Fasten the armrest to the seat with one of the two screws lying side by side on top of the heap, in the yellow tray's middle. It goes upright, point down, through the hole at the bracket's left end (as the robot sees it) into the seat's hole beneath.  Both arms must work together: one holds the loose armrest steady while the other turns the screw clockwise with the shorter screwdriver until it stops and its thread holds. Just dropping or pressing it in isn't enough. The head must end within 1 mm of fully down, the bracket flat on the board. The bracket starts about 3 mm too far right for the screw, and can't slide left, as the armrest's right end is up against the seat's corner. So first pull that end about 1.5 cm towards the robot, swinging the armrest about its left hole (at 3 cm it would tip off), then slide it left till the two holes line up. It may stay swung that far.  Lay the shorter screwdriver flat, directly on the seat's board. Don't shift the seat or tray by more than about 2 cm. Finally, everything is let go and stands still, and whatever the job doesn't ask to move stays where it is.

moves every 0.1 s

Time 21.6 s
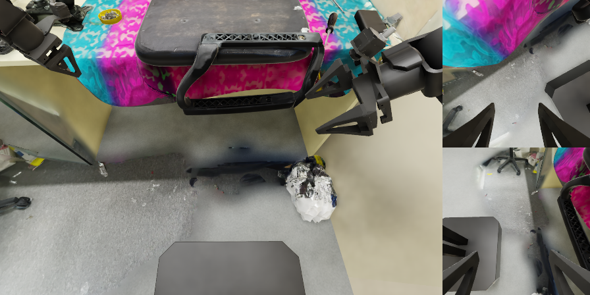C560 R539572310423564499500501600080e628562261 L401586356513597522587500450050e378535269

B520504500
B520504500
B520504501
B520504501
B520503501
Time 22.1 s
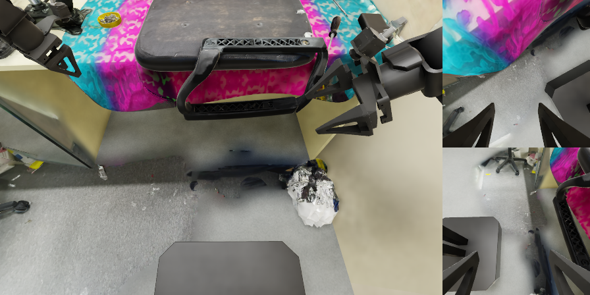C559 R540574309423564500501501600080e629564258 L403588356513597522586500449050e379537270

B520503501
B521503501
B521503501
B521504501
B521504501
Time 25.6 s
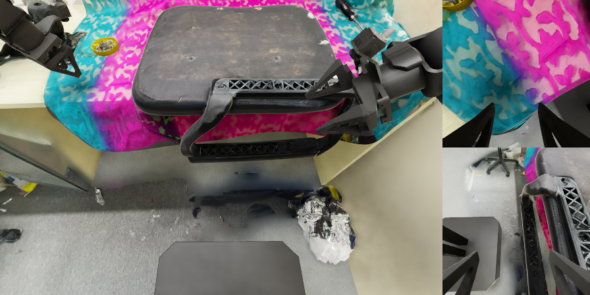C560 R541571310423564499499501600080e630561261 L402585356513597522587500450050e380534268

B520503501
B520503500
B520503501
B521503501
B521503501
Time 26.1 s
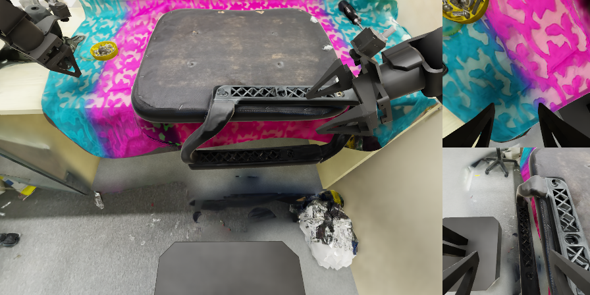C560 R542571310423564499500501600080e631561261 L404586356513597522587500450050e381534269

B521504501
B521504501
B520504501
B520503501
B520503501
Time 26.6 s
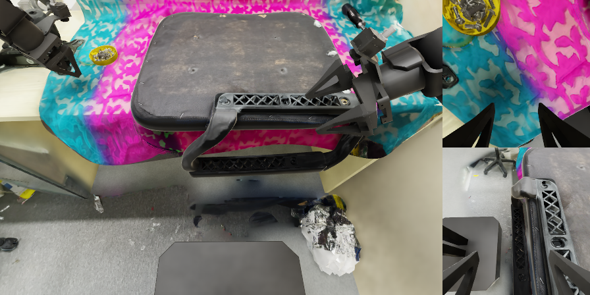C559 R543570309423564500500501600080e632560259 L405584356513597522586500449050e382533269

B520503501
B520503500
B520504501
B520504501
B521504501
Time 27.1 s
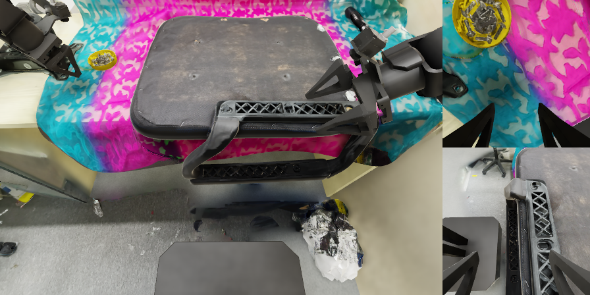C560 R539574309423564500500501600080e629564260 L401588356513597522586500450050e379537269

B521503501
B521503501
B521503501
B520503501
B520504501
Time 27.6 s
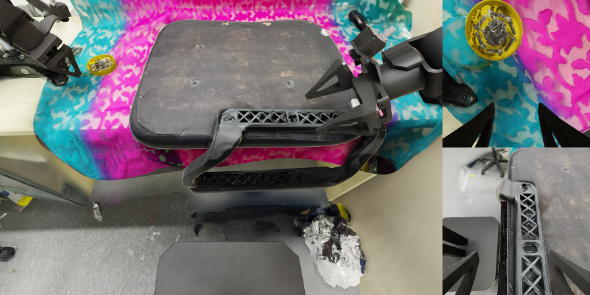C560 R541567308423564500501501600080e629557257 L403582356513597522586500449050e379531269

B520504501
B515503500
B511502500
B506501500
hold
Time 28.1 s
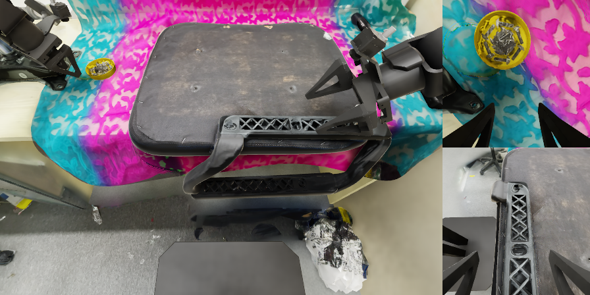C559 R543571312423564499500501600080e632561262 L405585358513597522587500450050e383534271

hold
hold
R501515504500502500490 L502501506498506503500
R502529507500504499490 L504501512495512506500
R502527505498504500495 L502501514496507505500
R499518502 L503503515496506505493
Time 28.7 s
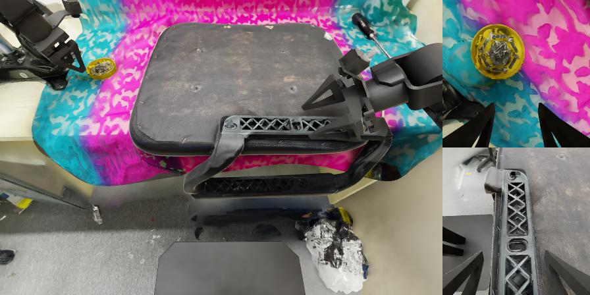C559 R544579312424565501502500600070e631565260 L408584361510598517578503438048e387532278

R500513503 L499506512493511508493e520482528
R500516503 L501503518493512508493e527477535
R499519501 L502500520494512509500
R500512501 L501504518493512509495
R500506501 L500506516492511509500
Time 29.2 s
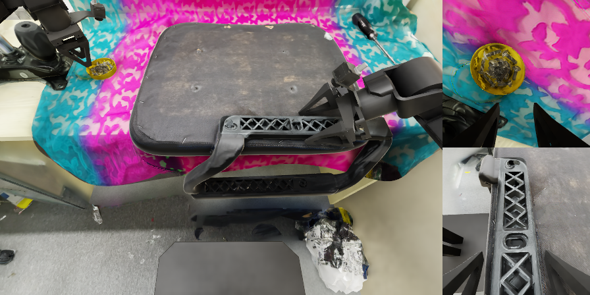C559 R544584313424565502502500600070e630567259 L410585368498600505557505418038e401524294

R499502501 L499504517493510510494e550481538
R499502501 L500502518494511509500e566476542
R499486501 L495482516494511512495
R499486501 L496482509497502507500
R501497500506498498500e503496502 L492491507501497504500e529490511
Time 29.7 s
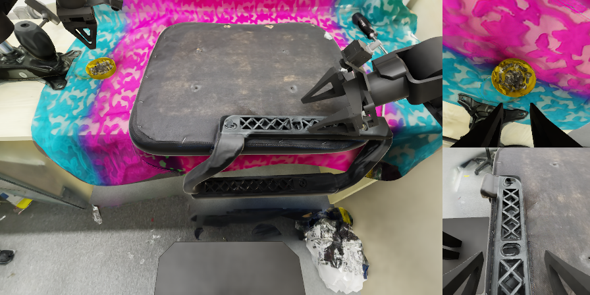C559 R543577314422563503503498600070e630565261 L416579377489599501540505408030e426513309

R503513496 L488510494498498501500e511503504
R503508498 L477510491496498508500
R503504500 L499505499
R503504500 L499505499
R503504500 L499505499
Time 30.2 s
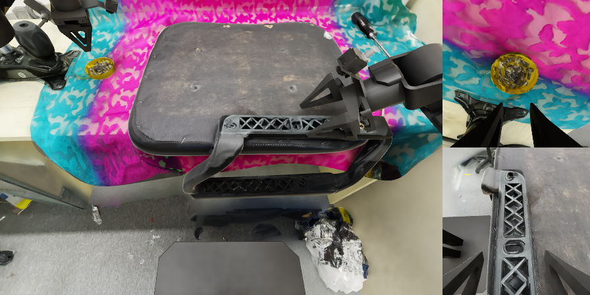C559 R543578313423564502502499600070e630566260 L411580376486599499541505409030e429513310

R503504500 L500505498e497504499
R503503500 L499505498e494504498
R502503500 L513505503502498492500
R501502500 L499502499
L499502499
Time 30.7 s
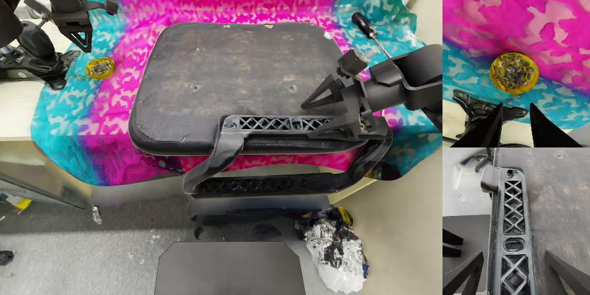C559 R543579313424564502503500600070e631565260 L410581375485599499542505409030e428513310

L501502499
L501502500
L502502500
hold
hold
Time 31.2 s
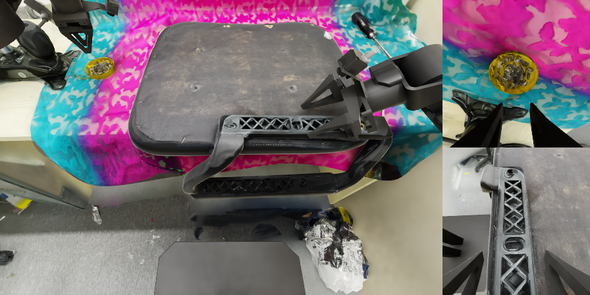C559 R544579313424564502503500600070e631565260 L411581375485599498542505409030e428513310

hold
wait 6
R501501496 B505503500
R503501491 B510505500
R504501488 B514506500
R503498487 B517507500
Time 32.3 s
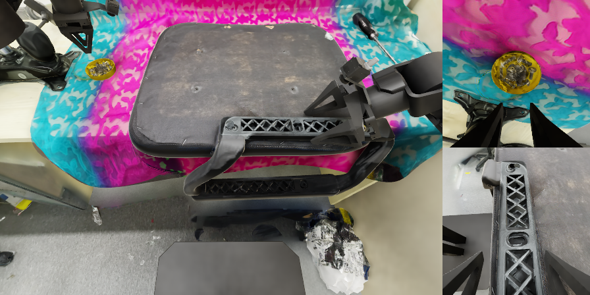C559 R545581311424565502503502600070e632564258 L411581376484599498542505409030e428513310

R502496488 B518508500
R503496488 B518508500
R503497488 B518508500
R503497488 B517508501
R503497488 B517507500
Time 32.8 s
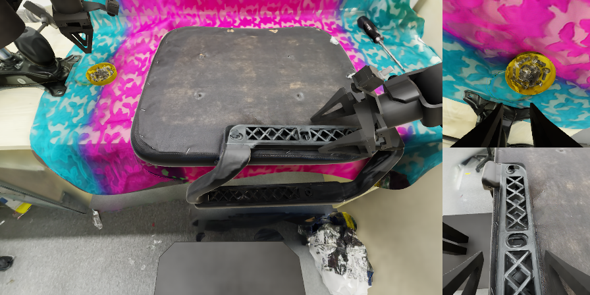C559 R544579303424565502504501600070e632561250 L408579374484599498541505409030e425511309

R501497492 B513505500
R499497496 B509504500
R498498499 B505502500
R499498499
R499498499
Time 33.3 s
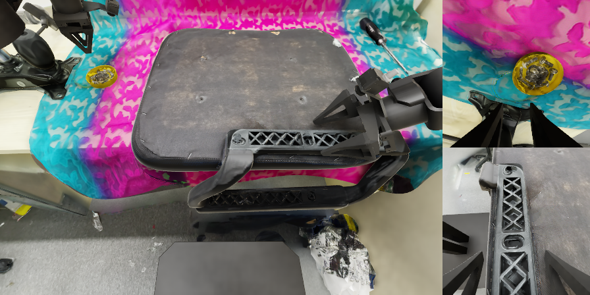C559 R548580303424565502504501600070e635562249 L411581375484599498541505409030e428513309

R498499499
R499500499
hold
hold
R499503500 L502505498499503501500
R498506500 L505509495498505502500
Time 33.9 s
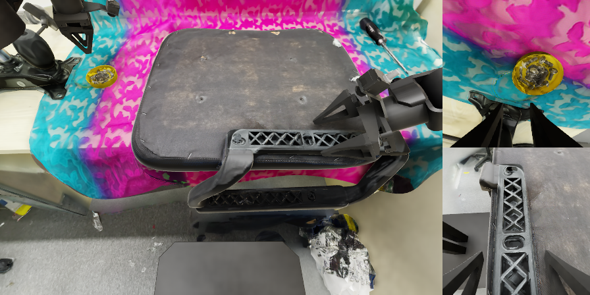C559 R548581303425566504503498600070e635562249 L411582375483599498540505409030e427514309

R497508499500499501500 L509512494497507503500
R495500499496500504500e497505501 L508508489495508502500e480511492
R497495503 L507499497499507501500
R498501502 L510500500500506500500
R497502502 L507503498499505501500
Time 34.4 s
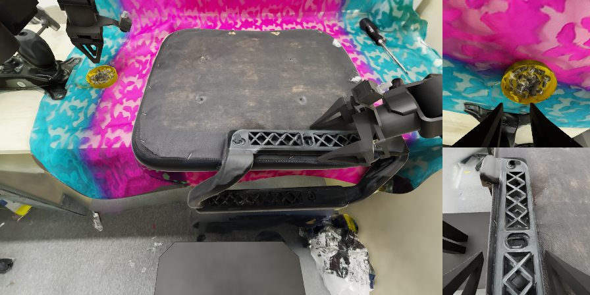C559 R547583302424565502503500600070e635565248 L415587372478597495530502405030e422519307

R497502501 L504506496498504501500
R497501502 L503506495498504501500
R498501502 L503505496499504502500
R498500502 L503504497499503502500e500495500
R498500502 L501502497e502493501
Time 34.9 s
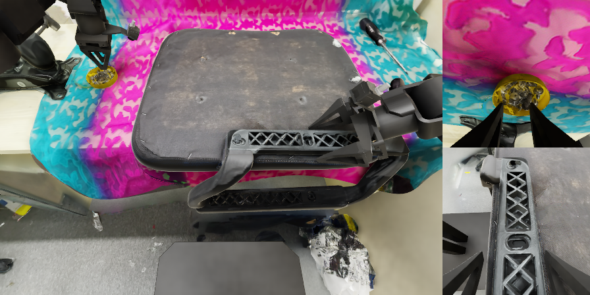C559 R547584302423564502502500600070e634565248 L418591370477597493525499403030e422520307

R499500502 L493496499499502504500
L498490503
L498489504
L499491503
L500493503
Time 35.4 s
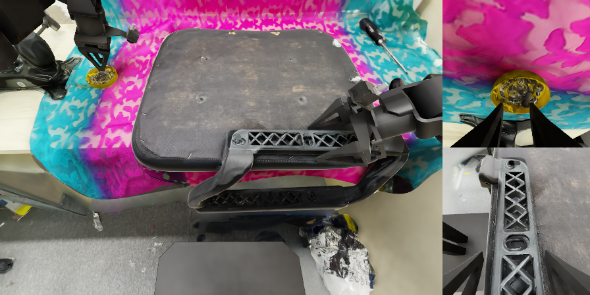C559 R547584302423564502503500600070e634566248 L417590370476597493524499403030e422519307

L499496501
L499498501
hold
hold
hold
R500499500500500500492 L498504500500500500492
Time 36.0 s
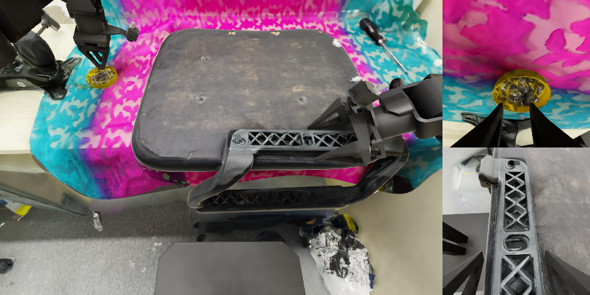C559 R547584302423564502503500600068e634566248 L417590370476597494524500403028e422519307

R500499500500500500492 L496508500500499500492
R500499500500500500495 L498507500
R500499500501500500492 L502508499
R500499500500500500493 L505510499
R500500500500500500460 L503511499
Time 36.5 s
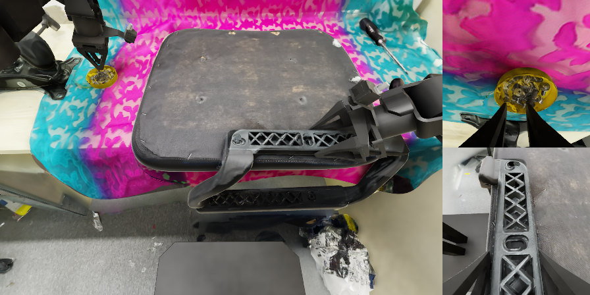C559 R546584302423563502503500600052e634566248 L415592371476597495525501403022e424519308

R500500500500500500460 L503513498
R500500500500500500460 L504513497
R500500499500500500460 L503515496
R500500499500500500460 L502514496
L503510496
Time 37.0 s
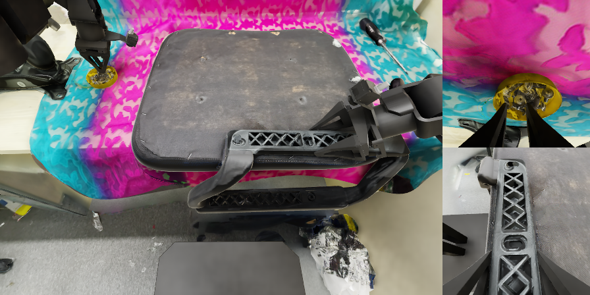C559 R547584302423563503503500600050e634566248 L415594371475597495525501403022e425520309

L504507497
L504507497
L505508497
L505508497
L504506498
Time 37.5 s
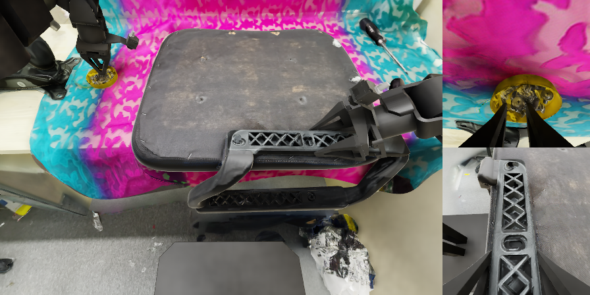C559 R547584302423563503503500600050e634566248 L415596370475597494525500403022e426520309

L504503499
L502500500
L501500500
hold
hold
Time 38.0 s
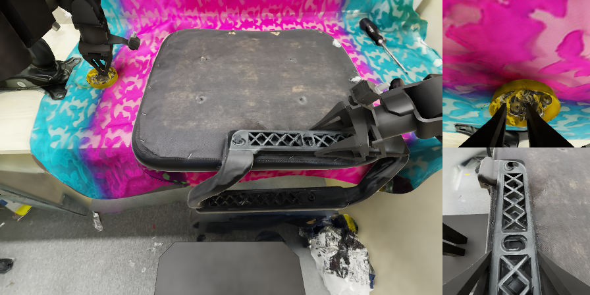C559 R547584302422563503503500600050e634566248 L416596370476597494525500403022e426521309

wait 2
R500499500
R500500498500501500490 L501499500
R500500497500502500490
R500500496500503499490 L502499499
R500500496 L502499499500500500486
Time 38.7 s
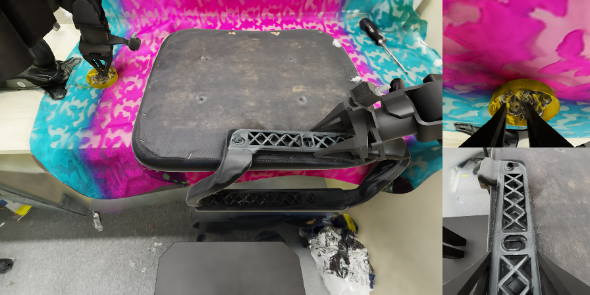C559 R546584302422563505506499600050e634567246 L416596370474596493525500403018e426521309

R501500496500502499490 L500500499501501499486
R500500497 L501500500501501499494
R499500497 L498499499e499497500
R499499498 L498499499e502497501
R498500498 L496498499
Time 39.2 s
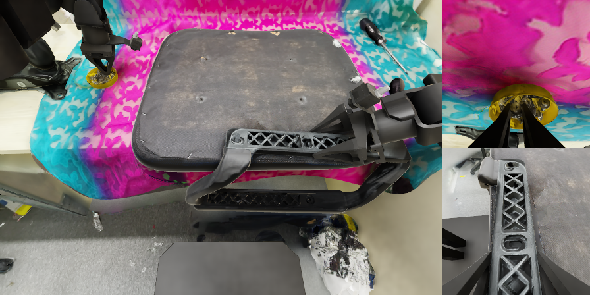C559 R546584301423563507508499600050e634567245 L417596370476597494524500403013e426520309

R498499498 L497494500500500501505
R499500498 L498491500
R499499498 L498482501
R499500498 L498475501
R499500498 L499477504
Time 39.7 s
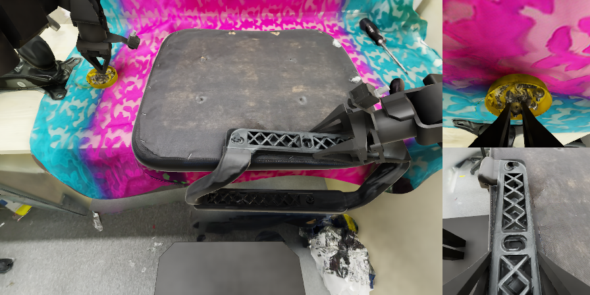C559 R546584301423563507508499600050e634567245 L416593369474596492525498403013e423520308

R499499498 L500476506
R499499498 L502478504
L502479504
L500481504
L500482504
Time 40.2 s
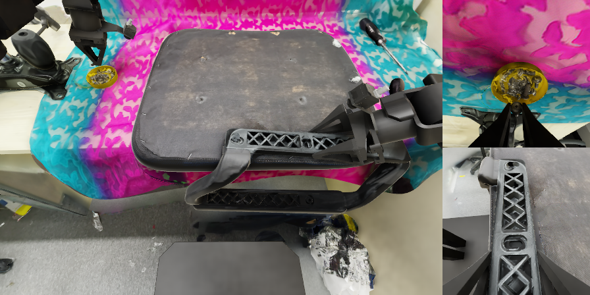C559 R546584301423563507509500600050e634567245 L416587369475596492525499403010e422516307

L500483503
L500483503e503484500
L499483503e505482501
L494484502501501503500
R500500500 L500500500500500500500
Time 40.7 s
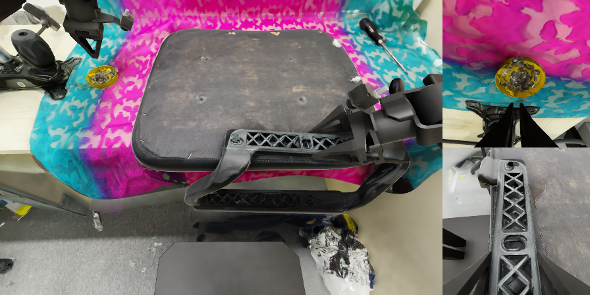C559 R545584301423563507508500600050e634567245 L417583370476597493524499403007e422513307

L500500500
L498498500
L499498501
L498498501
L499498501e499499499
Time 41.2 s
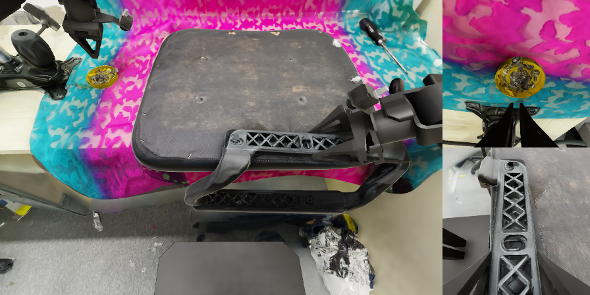C559 R545584301423563506508500600050e634567245 L416583370476597493524499403007e422513307

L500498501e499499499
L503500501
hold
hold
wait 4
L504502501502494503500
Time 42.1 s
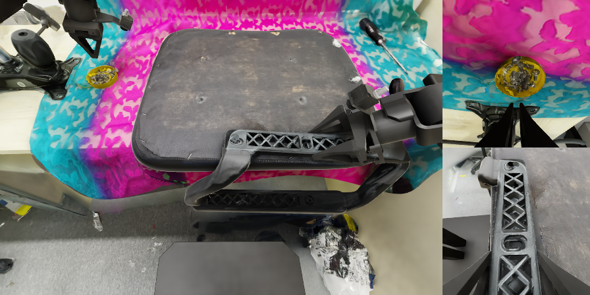C559 R545584301423563506508499600050e634567245 L416582370476597493528500404007e423513307

L507506502503487507500
L512511498501489508508
L510514497500488507508e506500502
L505510496499494504505e507496503
L500504498500496507505
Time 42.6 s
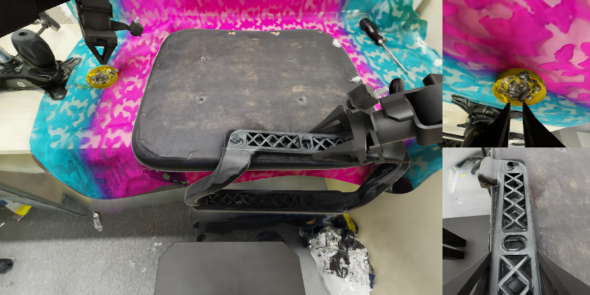C559 R545584301423563506508499600050e634567245 L418588371467594489549507413014e424514308

L508500503502493505505
L512501502501494504500
L510501501501498503500e511494504
L509503500500498502500e510494504
L502499501501495507500
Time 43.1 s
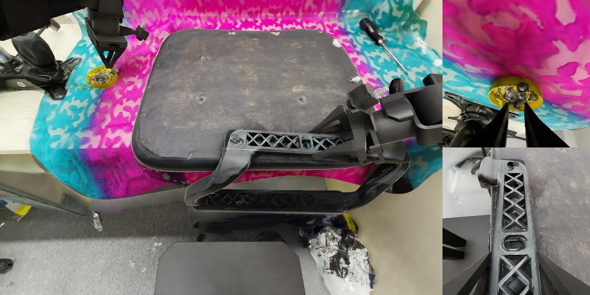C559 R545584301423563506508499600050e634567245 L421590371461591486558513420018e428515309

L508497504503493504500
L509499502501495503500
L507500500
L505499501
hold
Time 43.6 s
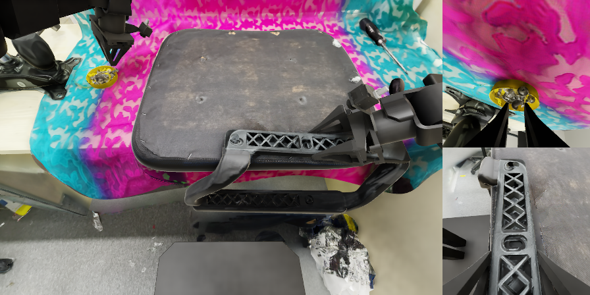C559 R545584301423563506508499600050e634567245 L423590372459590486563516424018e430515310

hold
hold
L502503498500500500516
L502506497500500500516
L501508496499501500510
L501510496
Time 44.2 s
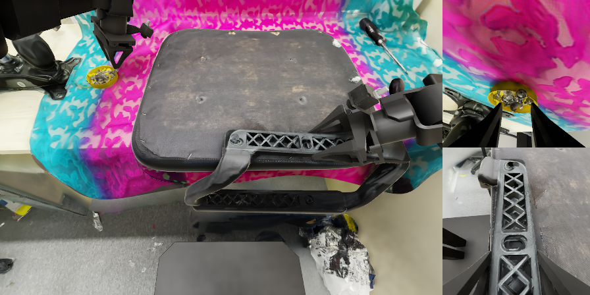C559 R545584301423563506508499600050e634567245 L424591372459590486563517424033e430515310

L500510497
L499509498
L498508499
L499508499
L498505499
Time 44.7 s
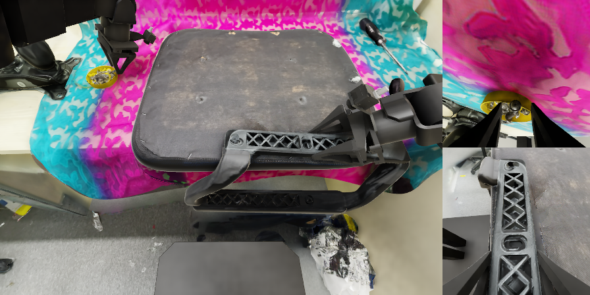C559 R545584301423563506508499600050e634567245 L425595371460591485563515424033e430517310

L497503500
L497501500
L497501500
L498501500
L498501500
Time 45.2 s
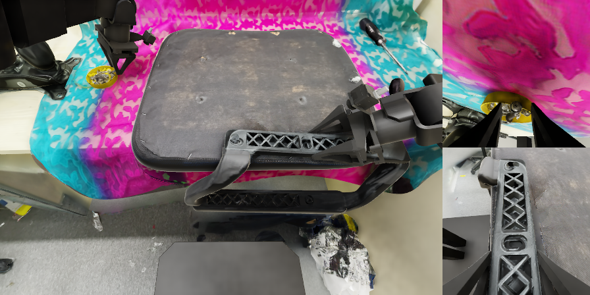C559 R545584301423563506508499600050e634567245 L424595371460590485563516424033e430517310

hold
hold
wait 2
L499500500500500500493
L499501499500500500493
L498501499500500500487
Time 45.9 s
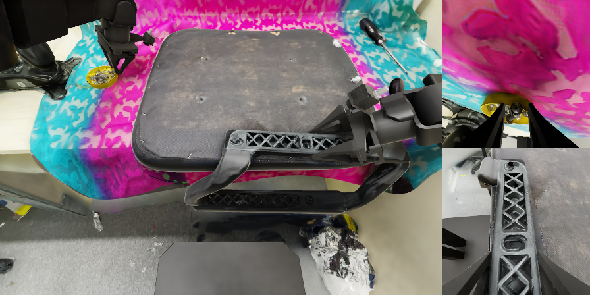C559 R545584301423563506508499600050e634567245 L424595371459590485563516424024e431518310

L498502499500500500492
L498501499
L498500498
L498500499
L498500499
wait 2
L500500499
L499500499500500500491
L499500499500500500491
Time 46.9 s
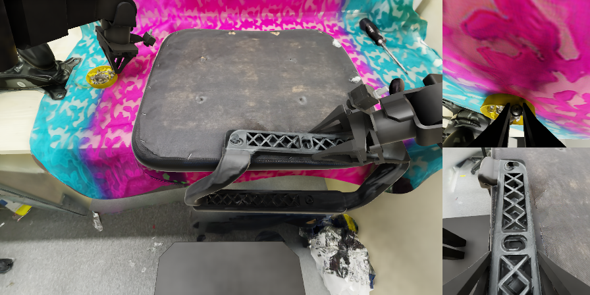C559 R545584301423563506508499600050e634567245 L424596371459590486563516424014e431518310

L499500499500500500495
hold
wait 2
L499500499500500499505
hold
hold
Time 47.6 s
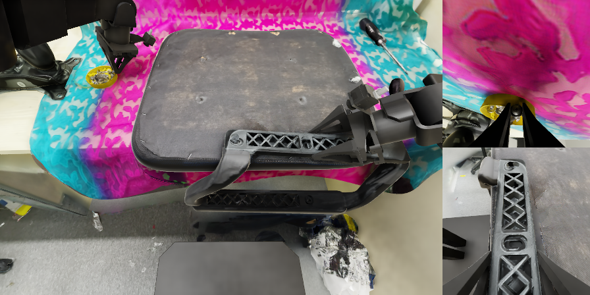C559 R545584301423563506508499600050e634567245 L424596371459590486563516424013e430518310

hold
L499496499
L499493499
L500483500
L501473501
L502459504
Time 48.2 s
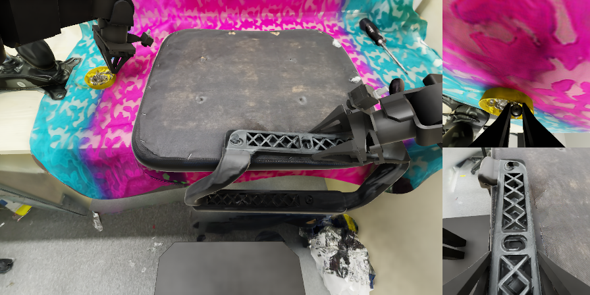C559 R545584301423563506508499600050e634567245 L423592369458589483563515423013e428516309

L502449507
L503463507
L505482505
L505494502
L504496501
